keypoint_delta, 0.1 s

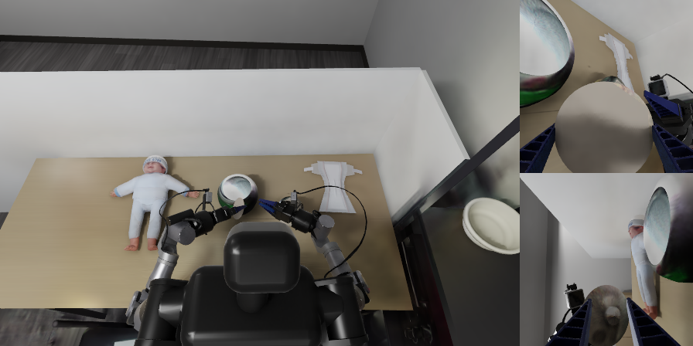R 3 1069 543, -86 -4 51, -3 100 3, 37. L -96 1066 510, 70 41 58, 59 -79 -16, 95. Camera 1284, 0 84 54, 100 0 0

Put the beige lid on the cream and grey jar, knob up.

R505497496501490498499499500 L514501513496484496529472501
